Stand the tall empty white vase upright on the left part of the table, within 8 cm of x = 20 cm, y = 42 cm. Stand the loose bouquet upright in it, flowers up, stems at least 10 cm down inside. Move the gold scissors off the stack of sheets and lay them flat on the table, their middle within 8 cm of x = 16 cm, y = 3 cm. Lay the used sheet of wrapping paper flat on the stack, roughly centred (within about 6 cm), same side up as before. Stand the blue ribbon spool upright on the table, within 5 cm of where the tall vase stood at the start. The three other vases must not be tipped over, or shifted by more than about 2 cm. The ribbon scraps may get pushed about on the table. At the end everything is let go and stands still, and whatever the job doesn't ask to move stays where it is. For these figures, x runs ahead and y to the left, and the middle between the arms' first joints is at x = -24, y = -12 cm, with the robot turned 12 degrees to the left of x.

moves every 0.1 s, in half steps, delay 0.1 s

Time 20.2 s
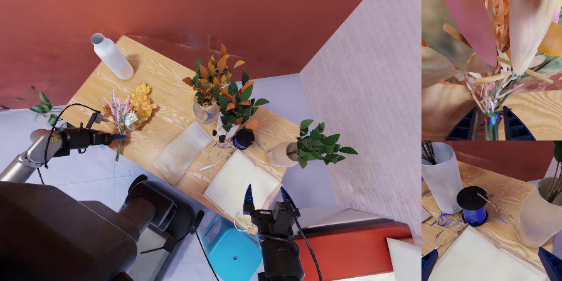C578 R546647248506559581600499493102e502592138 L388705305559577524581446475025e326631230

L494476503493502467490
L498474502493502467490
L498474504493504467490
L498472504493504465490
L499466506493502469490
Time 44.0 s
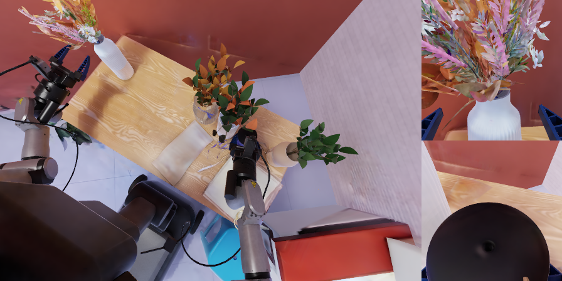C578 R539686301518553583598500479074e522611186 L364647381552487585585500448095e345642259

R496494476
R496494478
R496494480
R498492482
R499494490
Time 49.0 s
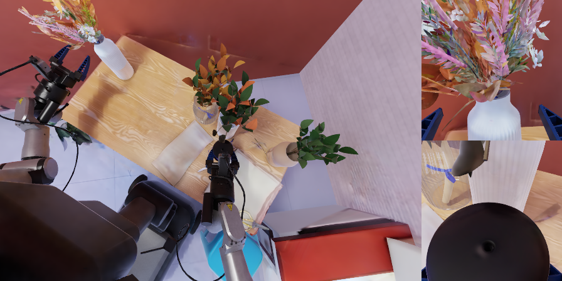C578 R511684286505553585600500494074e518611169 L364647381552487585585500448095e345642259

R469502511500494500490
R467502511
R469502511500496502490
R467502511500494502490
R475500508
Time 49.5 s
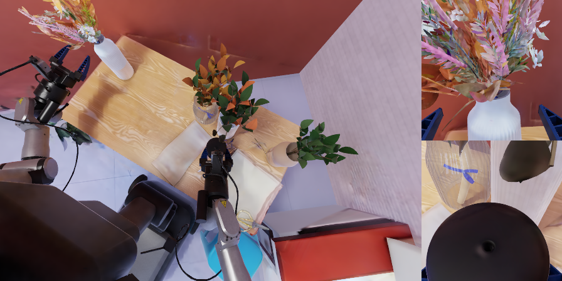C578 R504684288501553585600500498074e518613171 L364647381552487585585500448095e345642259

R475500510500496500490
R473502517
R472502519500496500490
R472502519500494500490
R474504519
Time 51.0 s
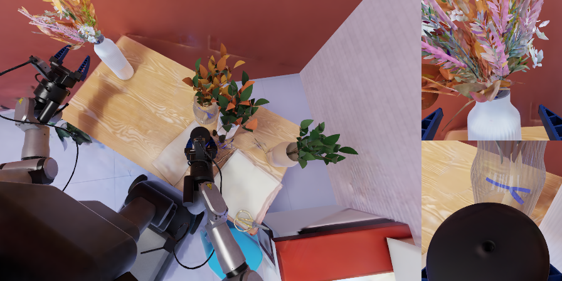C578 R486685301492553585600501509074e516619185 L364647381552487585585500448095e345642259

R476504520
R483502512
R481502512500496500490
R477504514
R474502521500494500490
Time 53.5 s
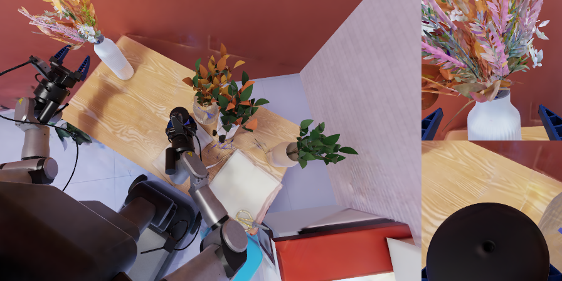C578 R462687325482553583598501521074e507626212 L364647381552487585585500448095e345642259

R480504524498496500490
R482504524
R484502526
R482504526
R483504528
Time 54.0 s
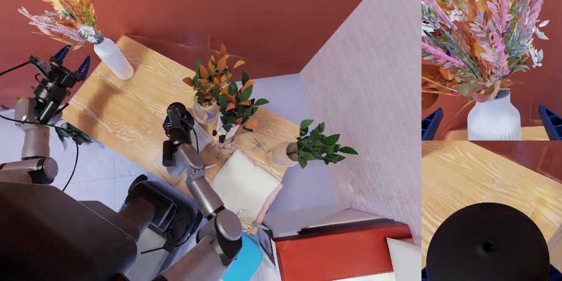C578 R458688331481553582597501522074e504625218 L364647381552487585585500448095e345642259

R485504528
R482502526
R482502526
R482504526
R485504528
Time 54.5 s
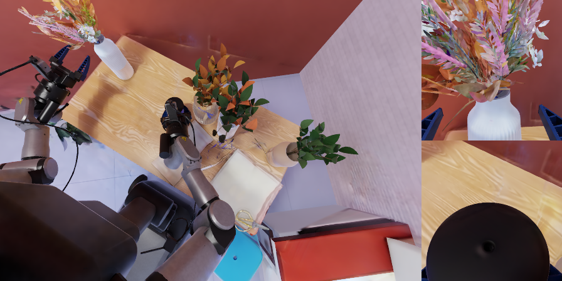C578 R455689338480553582597501522074e499625225 L364647381552487585585500448095e345642259

R490502517
R489504515
R486508519
R482508526
R484508526
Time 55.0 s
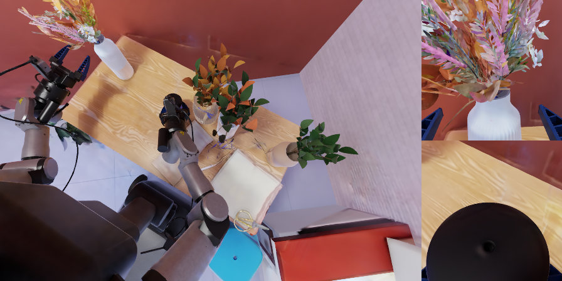C578 R453690343480553582597501522074e495625230 L364647381552487585585500448095e345642259

R486508523
R488508519
R488506517
R489506515
R491502509
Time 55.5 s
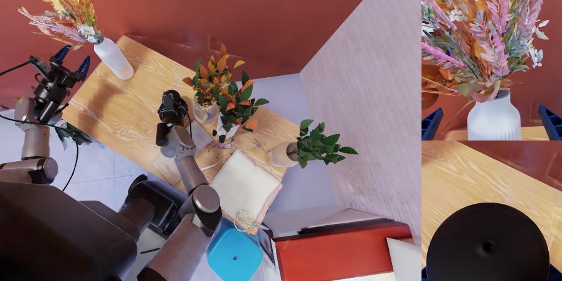C578 R451692348480553582597501522074e489624234 L364647381552487585585500448095e345642259

R493504509
R493508509
R493508509
R493508509
R493508509
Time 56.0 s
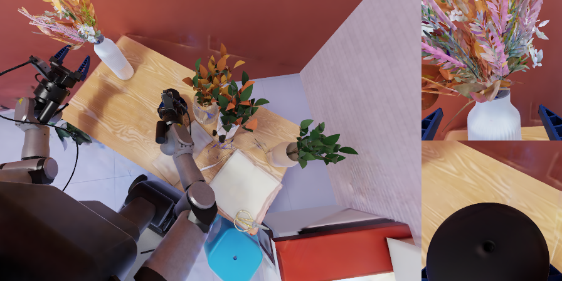C578 R450694350480553582597501522074e486624237 L364647381552487585585500448095e345642259

R493506507
R493506507
R493506507
R493506507
R493506509
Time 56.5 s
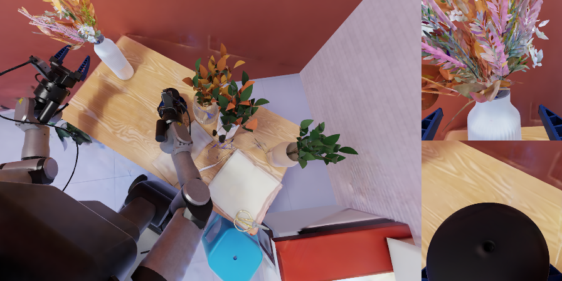C578 R449695352480553582597501522074e483623239 L364647381552487585585500448095e345642259

R495504507
R496504504
R496508502
R494510503
R494508505
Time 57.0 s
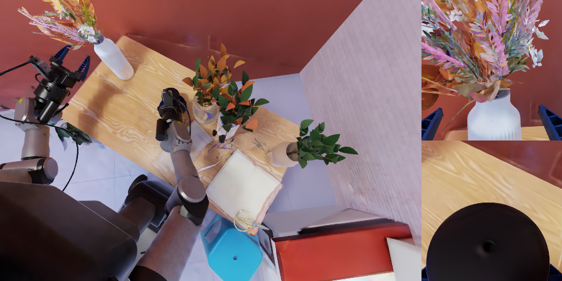C578 R448697353480553582597501522074e480623240 L364647381552487585585500448095e345642259

R496504504
R496500502
hold
hold
hold
R498498500502500498514
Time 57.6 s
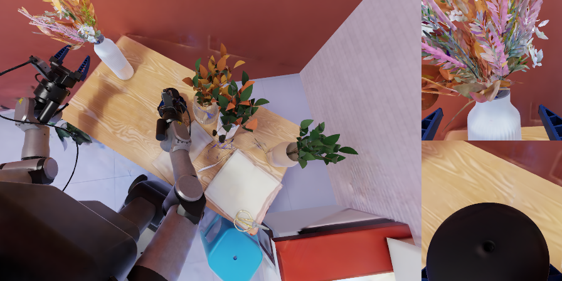C578 R448698354480553582597501523074e478623241 L364647381552487585585500448095e345642259

R498498500502500498511
R498502498500500502509
hold
hold
hold
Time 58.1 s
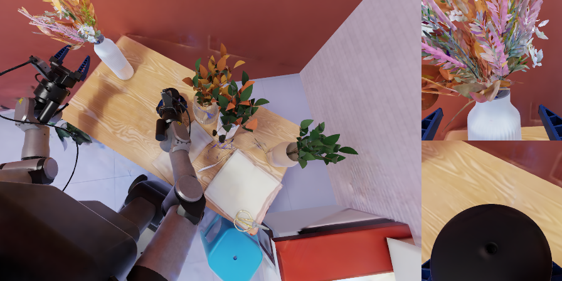C578 R448698354480553583597501523084e478624240 L364647381552487585585500448095e345642259

R503496494
R505490485
R509480467
R511470453
R516460436
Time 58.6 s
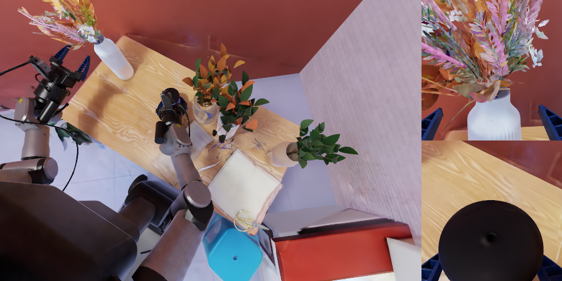C578 R449694349481553583597500523084e485625235 L364647381552487585585500448095e345642259

R517452426
R515456432500500500517
R512462443500500502517
R508474461500500502510
R508484475
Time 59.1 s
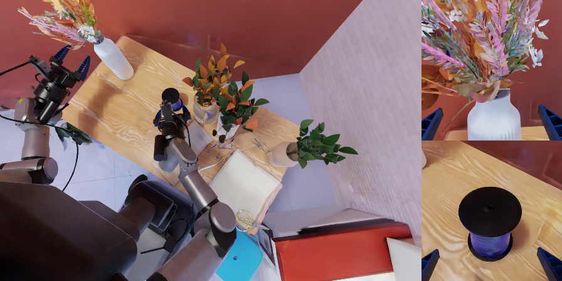C578 R452684334480553583597500523100e500626222 L364647381552487585585500448095e345642259

R503492490
R502498496
hold
hold
hold
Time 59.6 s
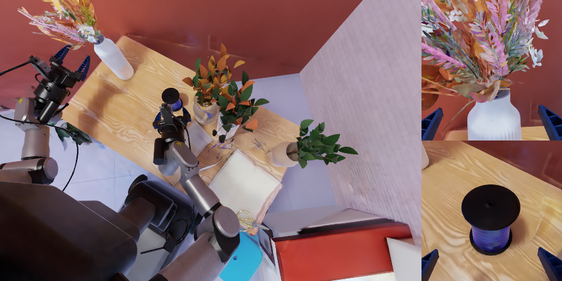C578 R453683331480553582597501523101e502626219 L364647381552487585585500448095e345642259

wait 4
R506502497500504500500
R510504495498506500500
R513510489496512500500
R517510484498516502500
R512512483496516502500
R515512485496516502500
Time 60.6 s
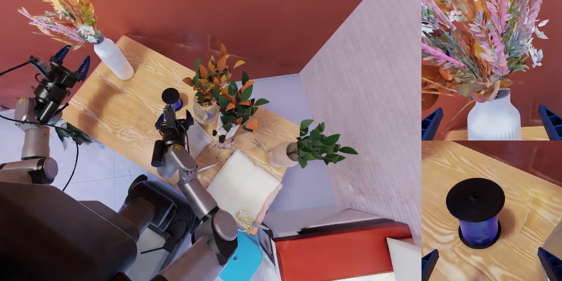C578 R457685329489554583599501513101e501629216 L364647381552487585585500448095e345642259

R515508487498516502500
R518514482496516502500
R516514482496516502500
R518512482496518500500
R516512482496518502500
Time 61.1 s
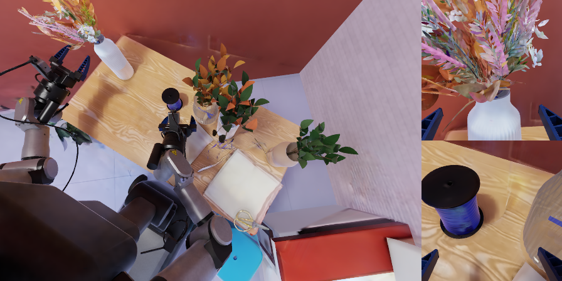C578 R463688325501557582600501497101e497632212 L364647381552487585585500448095e345642259

R515512485496516502500
R519512484496516500500
R509506491498510502500
R507506489498510502500
R515508487496514500500
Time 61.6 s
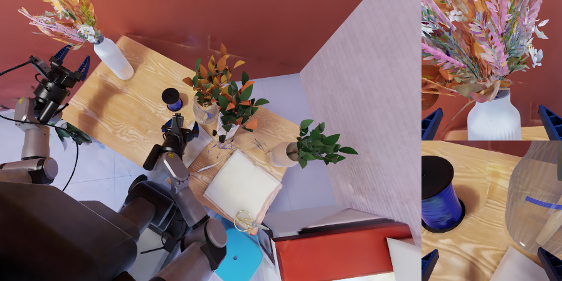C578 R468690321512559580599502484101e493635209 L364647381552487585585500448095e345642259

R517512484496518502500
R519512484496518502500
R509510489498510500500
R509508491498510500500
R515512487496514502500
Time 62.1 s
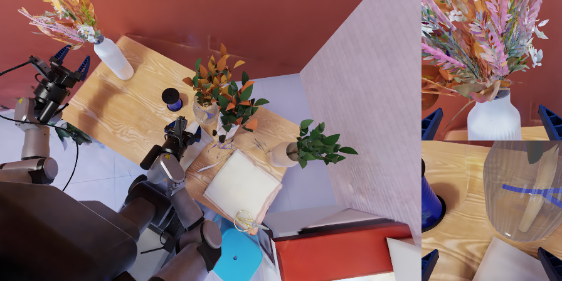C578 R472692318522561576596502471101e490637208 L364647381552487585585500448095e345642259

R519514484496516502500
R519514484496516500500
R511508489498510500500
R509508491498510500500e503496510
R513508489496512500500e503496512
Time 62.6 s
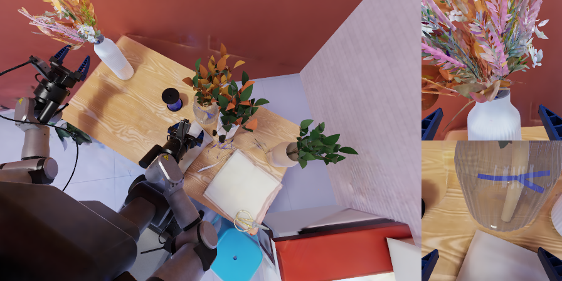C578 R477695314531563571591502459101e487639207 L364647381552487585585500448095e345642259

R511508491496510498500
R509508491498510500500
R509506491498508502500
R509508491498508502500
R507506493498508500500
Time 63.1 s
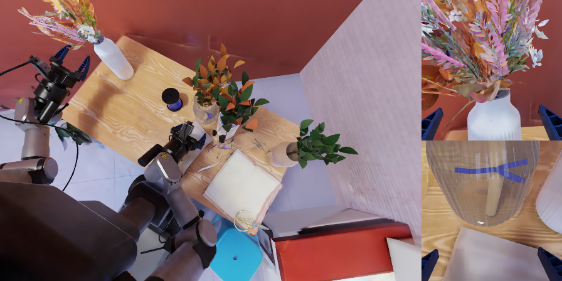C578 R480697312537565567587501451101e486638209 L364647381552487585585500448095e345642259

R505506493498508500500e505494512
R505504493498506500500e511494513
R506502497498504498500
R506504495
R504504496500504500500
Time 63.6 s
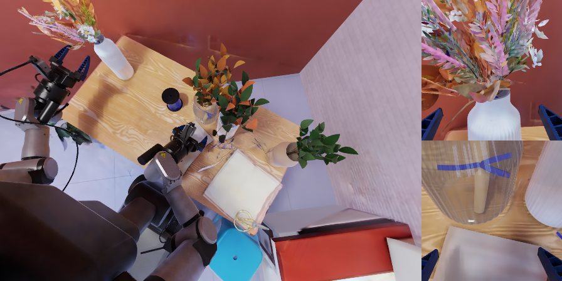C578 R482698310541566563584501445101e486638210 L364647381552487585585500448095e345642259

R506504495500506500500
R505506493498506500500e505496512
R506506495498506500500e507494511
R504502500
R504504496498504500500
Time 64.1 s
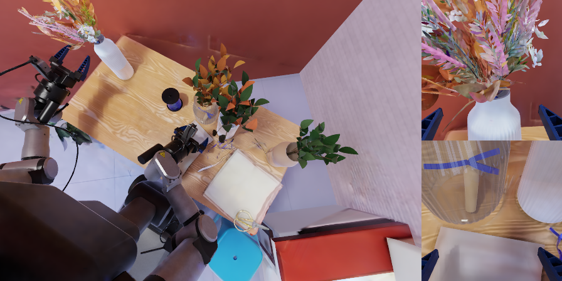C578 R484699309544566561581500441101e487638211 L364647381552487585585500448095e345642259

R504504496
R504504496500506500500
R502502498
Re509494509
Re511494509
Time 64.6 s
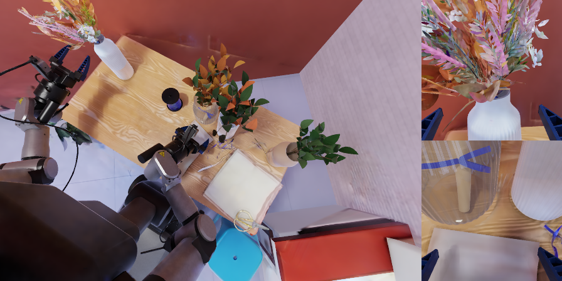C578 R485700308546566559578500438101e486638212 L364647381552487585585500448095e345642259

hold
hold
hold
hold
R500504502
R502506504
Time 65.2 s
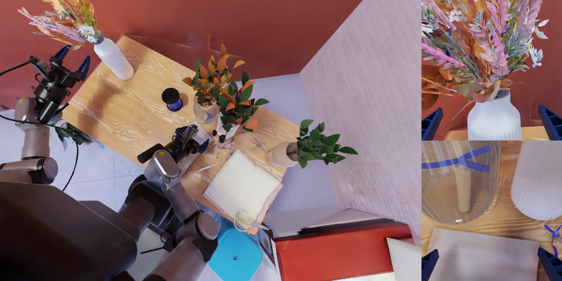C578 R485700308546566559579500438101e487637213 L364647381552487585585500448095e345642259

R505506506
R503506506
R503506506
R503506506498500502500e511492513
R503506508e513490515
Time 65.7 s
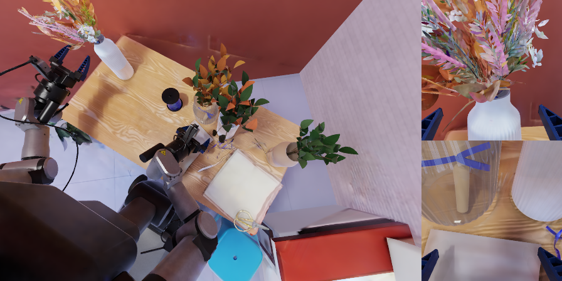C578 R486702309546567559579500438101e487637214 L364647381552487585585500448095e345642259

R507502509
R507506505
R504506504
R503506506
R503506506
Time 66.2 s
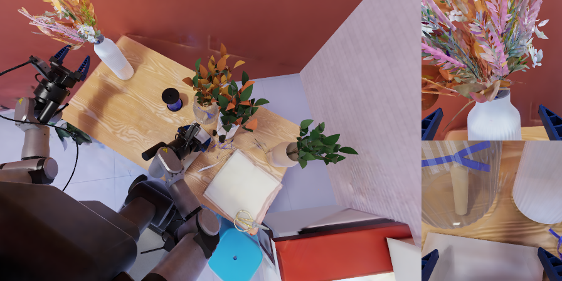C578 R487703310546567558579500438101e488635216 L364647381552487585585500448095e345642259

R503506506
R503506506e509492511
R503504508e509490513
R507502507
R507506505
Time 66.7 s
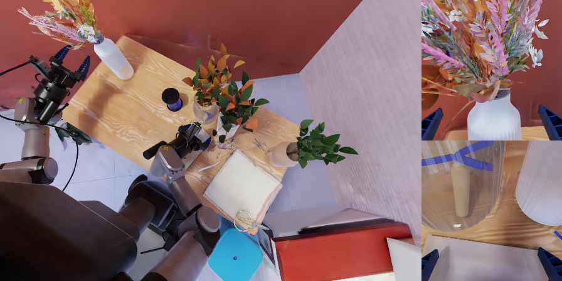C578 R487705312545567558579500438101e489634218 L364647381552487585585500448095e345642259

R505508506
R503508506
R501506506
R502504504
R503504506e509492509
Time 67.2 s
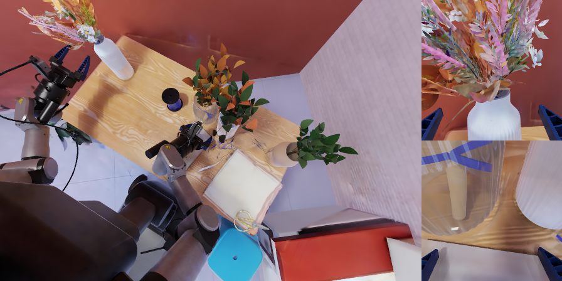C578 R489707313546567558579500438101e488634219 L364647381552487585585500448095e345642259

R503506506e509492511
R507506507
R504504504
R502504504
R501506506
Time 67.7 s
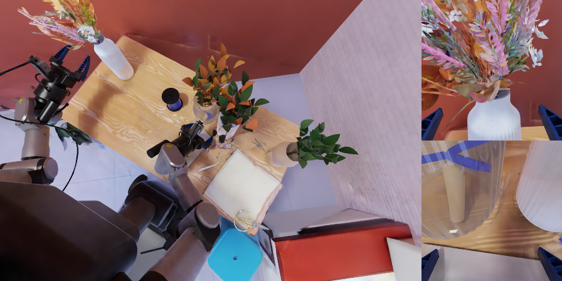C578 R490708314546567558579500438101e489633221 L364647381552487585585500448095e345642259

R502506504
R500506502
R498506502
R498506502e507494507
R500504502e509492507
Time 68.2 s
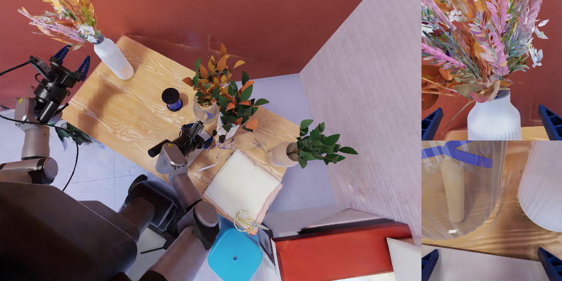C578 R490710314546567558579500438101e488633222 L364647381552487585585500448095e345642259

R502502502
R502506500
R502506500
R500506500
R498506500
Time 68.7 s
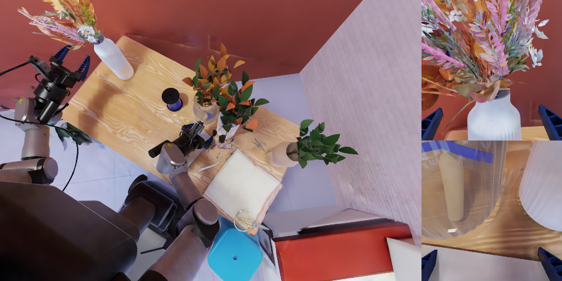C578 R490711315546567558579500438101e488632223 L364647381552487585585500448095e345642259

R498508500
R500500500
R500500500
hold
hold
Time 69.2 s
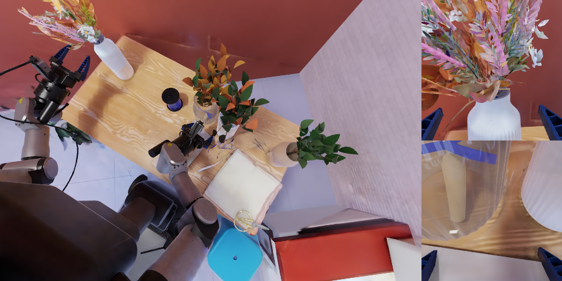C578 R490711315546567559579500438101e488632223 L364647381552487585585500448095e345642259

hold
R497502494
R493502491502498500500
R483502486502496500500
R478502482500494500500
R474502482500492500500
R483502488
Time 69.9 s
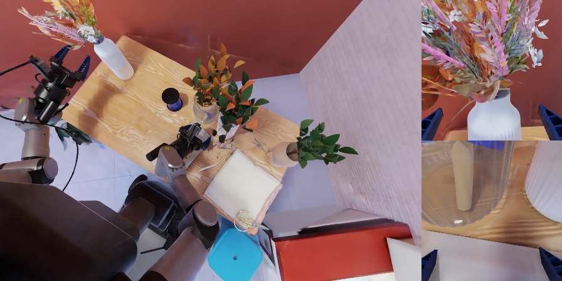C578 R486711313544566561581501441101e488633221 L364647381552487585585500448095e345642259

R481504488498494500500
R476502484498492500500
R472504481500492500500
R474504480500492500500
R472504481500492502500e511498493
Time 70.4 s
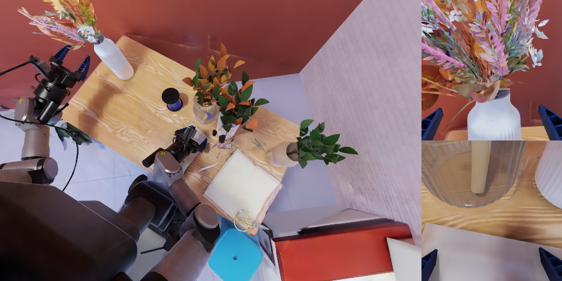C578 R481711310540566563584500446101e489634218 L364647381552487585585500448095e345642259

R481504486498494502500e510496499
R481504486498492500500
R476502482500490500500
R472504479500490500500
R472504481498492500500
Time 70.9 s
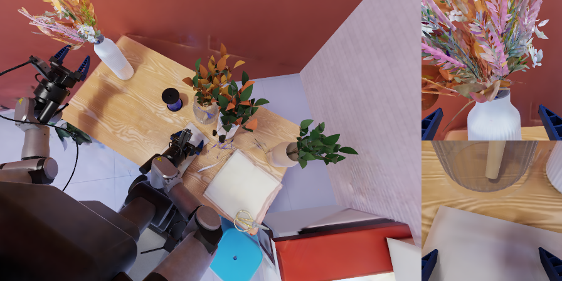C578 R476711307536566566588500452101e491634217 L364647381552487585585500448095e345642259

R472504481498492502500
R478504482500492502500
R480504482500492500500
R476504478498492500500
R474504476498490500500
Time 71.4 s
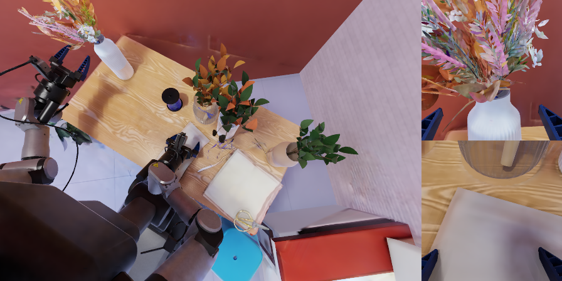C578 R470711303531566569591500459101e492635214 L364647381552487585585500448095e345642259

R476504478498490500500
R480504482500492502500
R482504482500494502500
R489492487
R495482494
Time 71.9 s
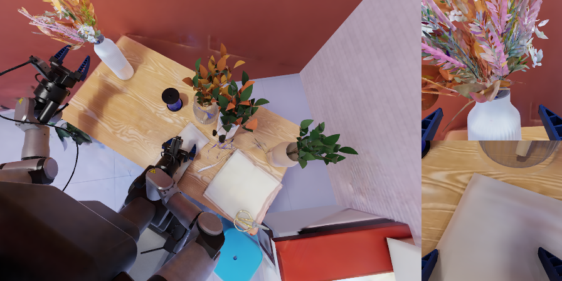C578 R465711299526566570594500465101e493635212 L364647381552487585585500448095e345642259

R501456506500500500471
R505434514500500500471
R504422518502500500460
R506422516504500500467
R501442512502500502480
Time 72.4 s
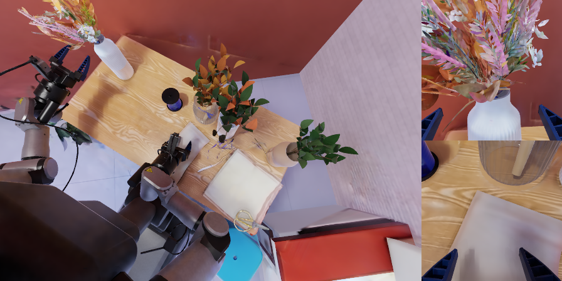C578 R466698300526567569594500465055e497632213 L364647381552487585585500448095e345642259

R503462510502500502495
R503480506
R502492502
hold
hold
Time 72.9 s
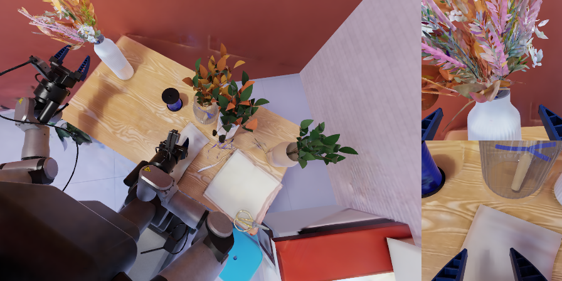C578 R466692301525567570594501465043e499630214 L364647381552487585585500448095e345642259

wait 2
R511504507500504500500
R517510510498508500500
R519514512498510500525
R519514514500510500525
R521514514500510500514
R519514512498510502500
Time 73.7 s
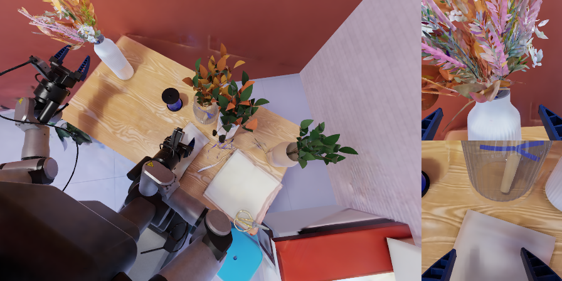C578 R471695303531567567591500459066e498631215 L364647381552487585585500448095e345642259

R519514512498510502500
R519514514500510500527
R519516514500510500527
R519516514500510502515
R519516514498510502500
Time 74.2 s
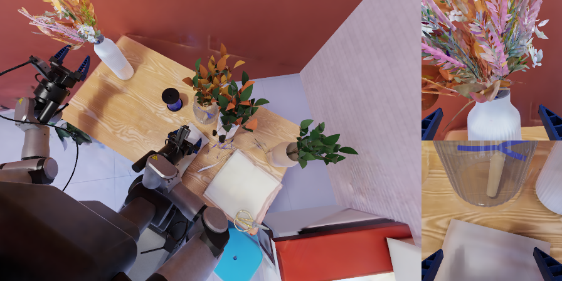C578 R476698306536568564587500451093e496631218 L364647381552487585585500448095e345642259

R519516514498508500500
R517514514500508500500
R517514512500508502500
R513514513500506502508
R513514513500506500508
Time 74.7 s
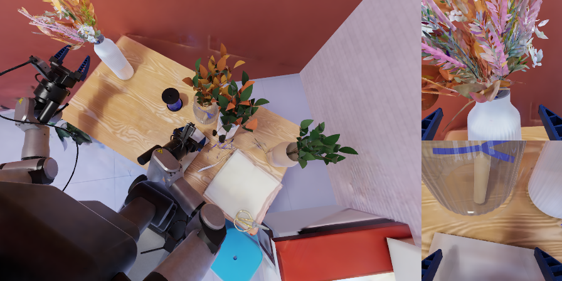C578 R481702310540569560583500444095e493631220 L364647381552487585585500448095e345642259

R511514511
R509512511500504502500
R509510509498506502500
R507510509
R507508509
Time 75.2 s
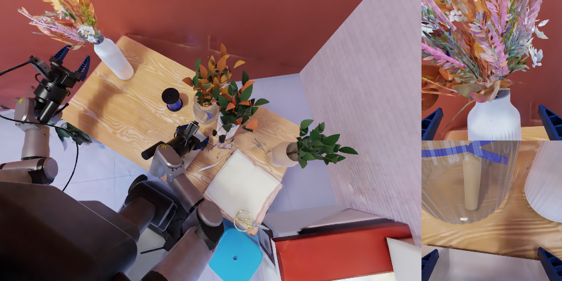C578 R485705312543569558581500441101e491631222 L364647381552487585585500448095e345642259

R507508505500502500500
R502506504
R501506506
R503506506
R503508506
